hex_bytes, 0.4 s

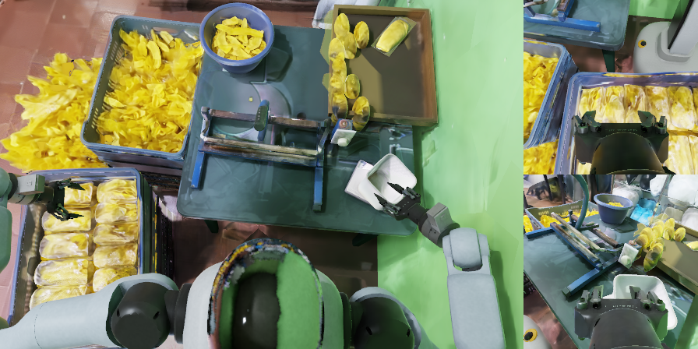R 370 1095 288, -42 64 65, 79 -9 60, 50. L -544 1150 259, 36 93 4, 8 2 -100, 81. Camera 1297, 1 96 29, 100 -1 0

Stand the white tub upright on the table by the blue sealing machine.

7EB80080380580280583A7E380E80F7C87F882E3A9
